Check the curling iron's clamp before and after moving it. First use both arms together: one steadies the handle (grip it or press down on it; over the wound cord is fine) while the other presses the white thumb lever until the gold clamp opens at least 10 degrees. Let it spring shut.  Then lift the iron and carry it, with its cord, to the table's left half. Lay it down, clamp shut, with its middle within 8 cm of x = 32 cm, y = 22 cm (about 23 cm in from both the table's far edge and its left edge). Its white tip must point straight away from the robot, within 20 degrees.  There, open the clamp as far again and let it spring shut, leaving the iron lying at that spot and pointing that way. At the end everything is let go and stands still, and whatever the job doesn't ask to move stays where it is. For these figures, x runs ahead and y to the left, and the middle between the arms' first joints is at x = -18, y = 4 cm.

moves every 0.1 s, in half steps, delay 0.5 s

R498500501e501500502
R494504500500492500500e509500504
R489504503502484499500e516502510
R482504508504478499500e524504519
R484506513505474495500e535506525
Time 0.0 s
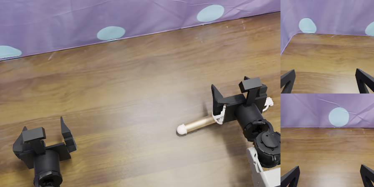C570 R557714338477536590597503524089e590701182 L438711309477534591597500524089e481702155

R481506512505466495500e541506533
R479506509505462495500e544506538
R482506506506458493500e547506541
R485508502506456491500e550504546
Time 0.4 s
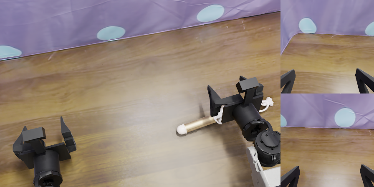C570 R554714338470535589595504531089e591701183 L438711309477534591597500524089e481702155

R490512498504454491500e553502551
R498516491501450488500e555500553
R507516487502450486500e556498556
R520516485500452484500e556496556
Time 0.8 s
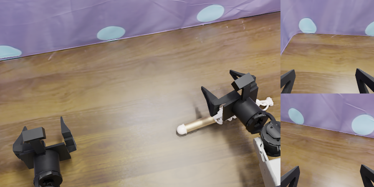C570 R549714339449532580584501554089e598703189 L438711309477534591597500524089e481702155

R528518480498450483500e556492556
R538518479496452483500e554490555
R551518480494456482500e552488555
R557516477494458482500e549486550
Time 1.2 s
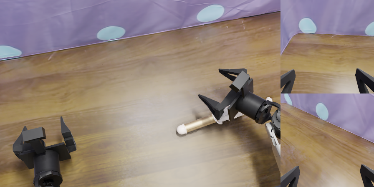C570 R545716337426533558560495580089e607703199 L438711309477534591597500524089e481702155

R561514478495462480500e546484547
R565510481492466482500e541484543
R562506483492470483500e536486538
R559504486494474484500e533486533
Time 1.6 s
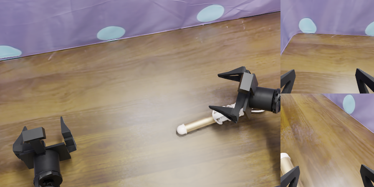C570 R549719332414542528528492596089e617703210 L438711309477534591597500524089e481702155

R551504488495480486500e527486525
R539502491494486490500e520490520
R526502494496492493500e514492512
R516504496499496496500e507496504
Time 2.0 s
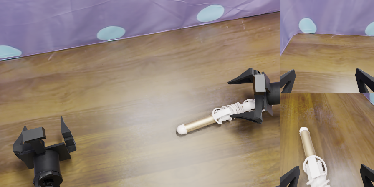C570 R560721327415553503500496600089e624700218 L438711309477534591597500524089e481702155

R509504496
R507504496
R507504496
R505504495
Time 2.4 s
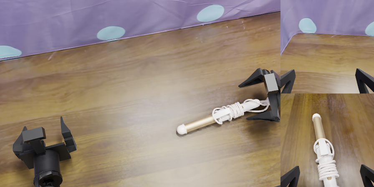C570 R568721325419558490487499599089e628699223 L438711309477534591597500524089e481702155

R505504497
R504502499
hold
hold
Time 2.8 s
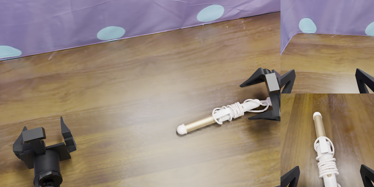C570 R569721325420559490486499599089e629698224 L438711309477534591597500524089e481702155

hold
hold
R503520503500496498500e498500508
R509562506501486494500e494502523
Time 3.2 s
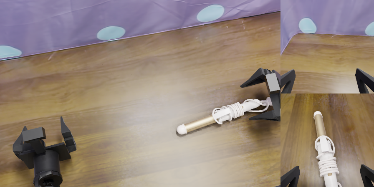C570 R569721325420559489486499599089e629698224 L438711309477534591597500524089e481702155

R516596508500478492500e493504537
R510580509500482494500e491504535
R506534510501494496500e495502519
R500502506
R497496503
R497496503
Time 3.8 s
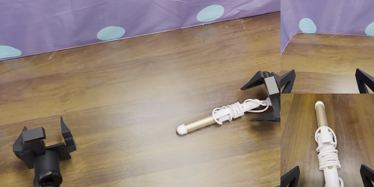C570 R571730325423562485480499598089e629698226 L438711309477534591597500524089e481702155

R498496501
R498496501
hold
hold
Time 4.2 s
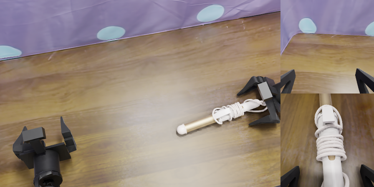C570 R573738325426564480474500597089e628699229 L438711309477534591597500524089e481702155

hold
R500500500498500500460 L500500500500500500460
R500500500498500500460 L500500500500500500460
R500500500500500500460 L500500500500500500460
R500502500500500500460 L500500500500500500460
R499502498500500500462 L500500500500500500462
R498502500500500500473 L500500500500500500479
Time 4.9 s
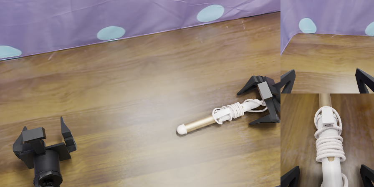C570 R572738326426564480474500597081e628699229 L438711309477534591597500524082e481702155

R500502500500500500473
R500500502500500500474
hold
hold
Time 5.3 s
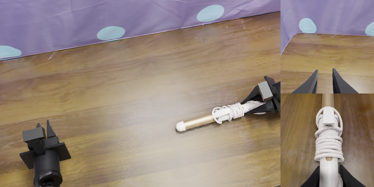C570 R573738326426564480474500596028e628699229 L438711309477534591597500524011e481702155

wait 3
L503500503e500500502
L514500510501502496500e498504508
L529500522500504492500e496506516
L547498535501506490500e492510525
L561496544501506488500e490514532
L572496549500508485500e486516538
L585496555498512483500e485516544
L597494558498514483500e481518549
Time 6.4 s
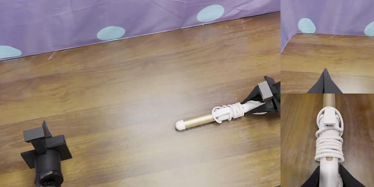C570 R573738326426564480474500596027e628699230 L440711310478534591597498524000e481702156

L607492556498516485500e480518553
L617492553496520484500e479516557
L622492548493522486500e478516561
L628494541490522489500e475514564
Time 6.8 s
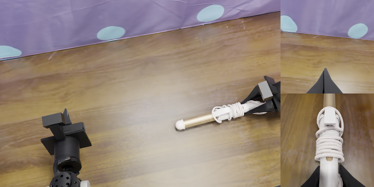C570 R573738326426564480474500596027e628699230 L454711318487536592598488518000e479704162

L632494532490524491500e475512564
L633496522489526493500e473510563
L627500512486526497500e473508563
L623504503486526498500e473506563
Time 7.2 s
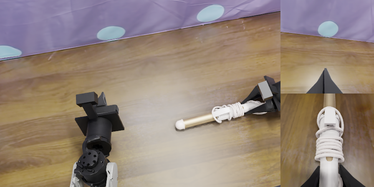C570 R573738326426564480474500596027e628699230 L479710329504540592597476506000e476707172

L617506495487526501500e473504563
L607510486488526505500e473502559
L596516479487526509500e473500557
L585518476487524509500e474498553
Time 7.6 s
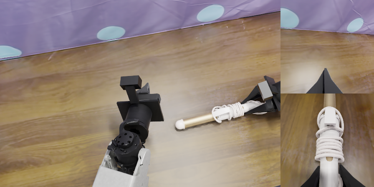C570 R573738326426564480474500596027e628699230 L508709333523546585594468491000e472710184

L571520473489522510500e475498549
L558522474491520512500e476496544
L546524475491518512500e480496538
L536522478493516511500e483496533
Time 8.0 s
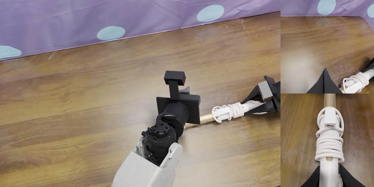C570 R573737326426564480474500596027e628699230 L533711330539555574591467477000e467710195

L525518482496512509500e485496527
L516516487496508507500e487496519
L506510493497504505500e491498512
L500504498e497498505
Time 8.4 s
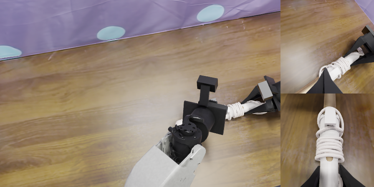C570 R573737326426564480474500596027e628699230 L549716323546563562589470465000e463710204

hold
hold
hold
hold
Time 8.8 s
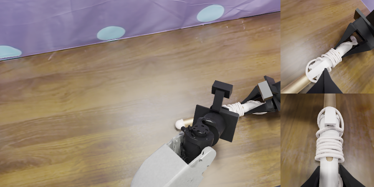C570 R573737326426564480474500596027e628699230 L555719319548568556587473459000e461709209

L513518516500500500514
L524530527500500500508
L520524526500500500506e484490547
L513512514e468488545
L501510513
L486520515
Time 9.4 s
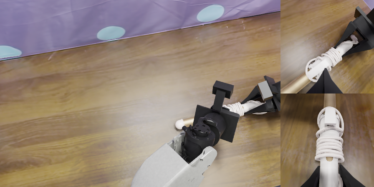C570 R573737326426564480474500596027e628699230 L555720319547568556587474459001e461709210

L493528502
L499526496e468490519
L501522496e464488526
L495526495
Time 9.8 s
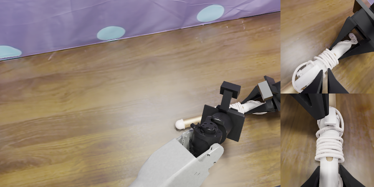C570 R573737326426564480474500596027e628699230 L560725321548569554586473457007e459708216

L490524499
L490530498
L490532498e479494509
L491530496e481494510
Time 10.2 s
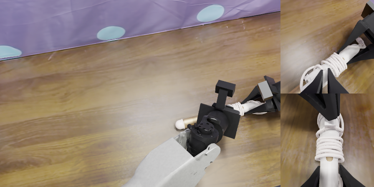C570 R573738326426564480474500596027e628699230 L559727323547567557587474459007e455707219

L489530495
L487528495
L487528495
L489528495
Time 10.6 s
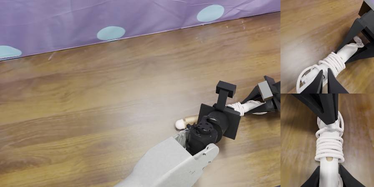C570 R573738326426564480474500596027e628699230 L560728323549566557586472458007e452706221

L489528495
L489528493
L487528495
L489500495497500505500e501502494
L489444495497500505500e511504497
L492424492e517504496
L503448495e513504499
L514478495
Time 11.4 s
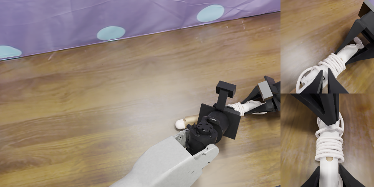C570 R573738326426564480474500596027e628699230 L560728323549565557586472457007e450705223

L508500492
L502502499
hold
hold
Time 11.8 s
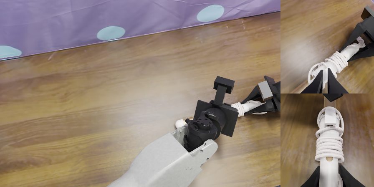C570 R573738326426564480474500596027e628699230 L556720323546569556588476459007e451705223

L495498503500498498500e501502496
L484492514503496497500e501502490
L467482531506492493500e500504484
L447476544509488490500e498504477
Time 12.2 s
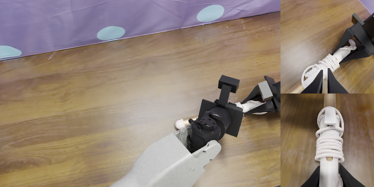C570 R573738326426564480474500596027e628699230 L558718322547568556587474457007e452706223

L426472553511484488500e498506468
L405470558513480489500e495506462
L386468558515478489500e495506455
L368468555517478492500e494506451
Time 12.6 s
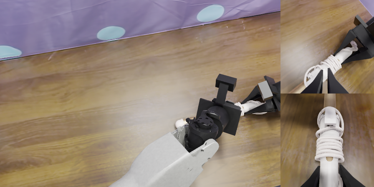C570 R573738326426564480474500596027e628699230 L556718324548567557587473459007e452706221

L349472548518478494500e493506445
L335478538517478498500e493504440
L323482523518476503500e491502438
L318482509517478506500e490500435
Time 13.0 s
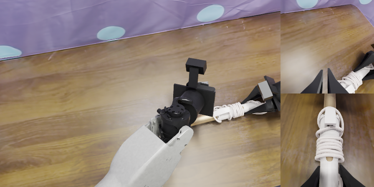C570 R573738326426564480474500596027e628699230 L539712337544558568590470467007e452707215

L316484494516480508500e488498435
L317488480515482512500e488496435
L324490470513482516500e488494435
L337492458510484519500e489492439
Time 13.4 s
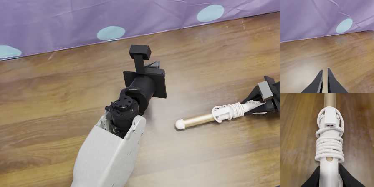C570 R573738326426564480474500596027e628699230 L506705348534547582593471479007e451708205

L353488454508488518500e490492444
L372488451506490518500e490492450
L392490454504492516500e492492457
L420492459503496513500e492492465
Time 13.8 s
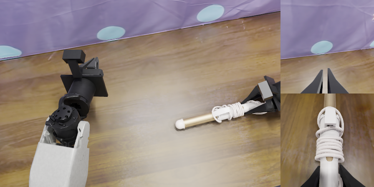C570 R573738326426564480474500596027e628699230 L466701347517539591597480490007e448707193

L442492469501496511500e494494474
L470494482500498506500e496496484
L493494494e499498496
L502494500
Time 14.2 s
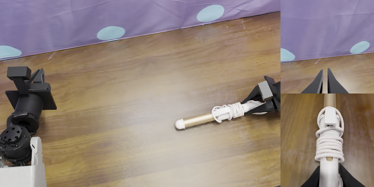C570 R573738326426564480474500596027e628699230 L434699338503536593600493499007e446706183

L502494500
L502494500
L502494500
L502494500
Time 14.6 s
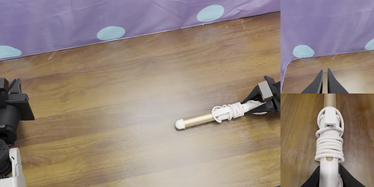C570 R573738326426564480474500596027e628699230 L423699333498536593600499502007e445705179

L502496500
hold
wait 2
R492476500498510508490e498502485
R480428499496528522490e491506461
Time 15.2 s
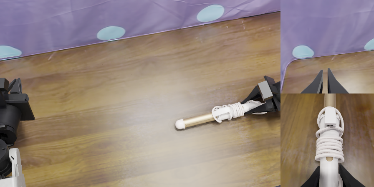C570 R573738326426564480474500596027e628699229 L424698333499535594600499502007e445705178

R476408498497532526490e490506452
R484448492498514516490e491504469
R490494489
R493500494
R496496499
R498492501
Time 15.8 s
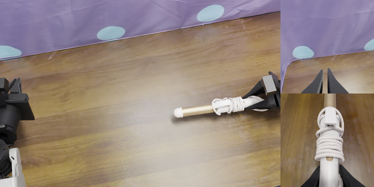C570 R571729328420559489486499599027e628699227 L424698333499535594600499502007e445705178

R498492501
R498494500
R498494500
hold
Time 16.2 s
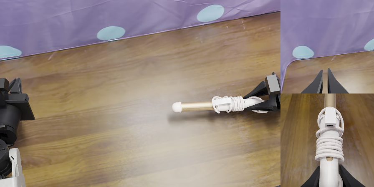C570 R570727326418556490489502599027e627699223 L424698333499535594600499502007e445705178

hold
hold
hold
R498500501e498500500
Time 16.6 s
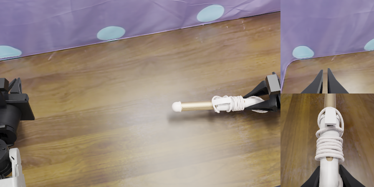C570 R570726326417555491489501599027e627699223 L424698333499535594600499502007e445705178

R486500505501502502490e498502500
R472498511503504505490e496502501
R456494518506508508490e493504504
R441492522506508510490e490504506
R432490524505510512490e489506510
R422486530507512514490e489506512
R415482532508514517490e487506511
R408480530506516516490e484506513
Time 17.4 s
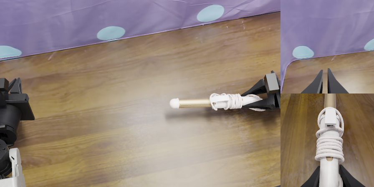C570 R567725328416553494492499600027e626699224 L424698333499535594600499502007e445705178

R404478529506518518490e482508512
R400476528506518518490e482508514
R398474528504520517490e481508516
R398472526501522519490e481508518
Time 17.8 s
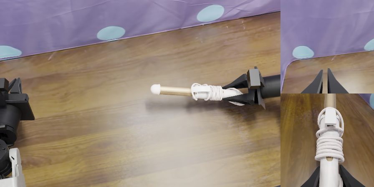C570 R553723333411545503500493600027e624700225 L424698333499535594600499502007e445705178

R399470522501524519490e481508516
R401474516500524516490e481506518
R404476511496524516490e481506518
R407478507497524514490e479506519
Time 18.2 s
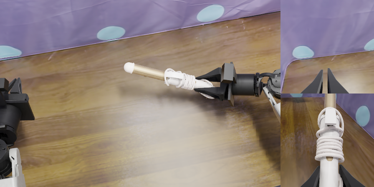C570 R533720339407534517515491598027e621702227 L424698333499535594600499502007e445705178

R413482502495524511490e479506517
R419486496493524511490e479506517
R424490489492524508490e481506518
R430496484491524504490e481504518
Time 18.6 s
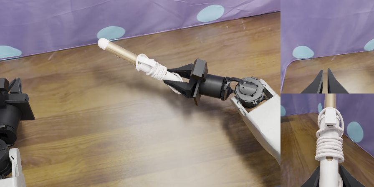C570 R513716343409523534534496594027e618703230 L424698333499535594600499502007e445705178

R436500477491522502490e481504518
R443502473492522500490e483504518
R448506468490520498490e483504516
R456510464491520496490e483502516
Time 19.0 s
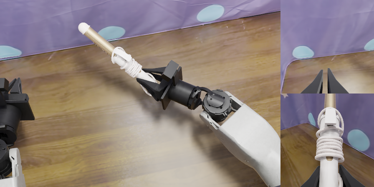C570 R496715343415519550551505586027e614704233 L424698333499535594600499502007e445705178

R460512461491518494490e485502517
R467512459492516492490e486502515
R474512458492516492490e486502515
R480512458494514490490e488502514
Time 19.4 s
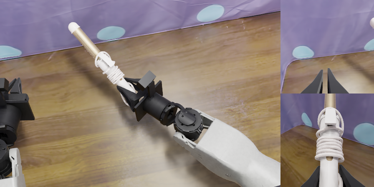C570 R485718337425524562566513574027e611705236 L424698333499535594600499502007e445705178

R484512459497512489490e490500514
R490512460497512489490e491500512
R492510465497510489490e491500510
R494506467498506491490e492500508
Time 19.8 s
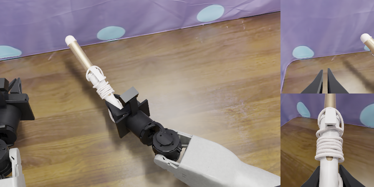C570 R478723328436535568576516563027e608706238 L424698333499535594600499502007e445705178

R494502474500506492490e494500509
R497500479502506492490e494500507
R497496487503504495490e495500505
R497492495e497500503
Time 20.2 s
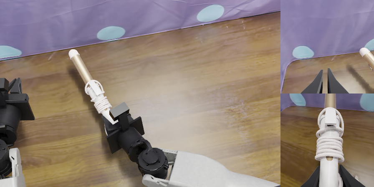C570 R476728319446545572583513554027e606706240 L424698333499535594600499502007e445705178

R498492500e500500502
R500492502
R500492502
R500492502
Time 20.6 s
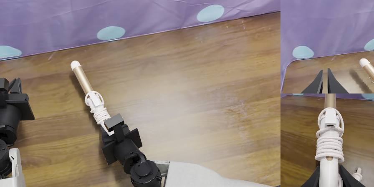C570 R475731313452550572586510551027e605706242 L424698333499535594600499502007e445705178

R500494502
R500496502
hold
hold
